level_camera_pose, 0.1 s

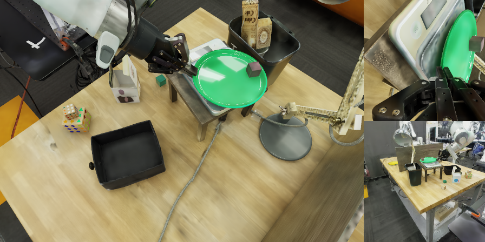R 22 425 348, 78 62 -9, 62 -79 -6, 4. Camera 618, 0 89 45, 100 0 0
R506606337578562491562421494004

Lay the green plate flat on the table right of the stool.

R504602336580559492559419494000
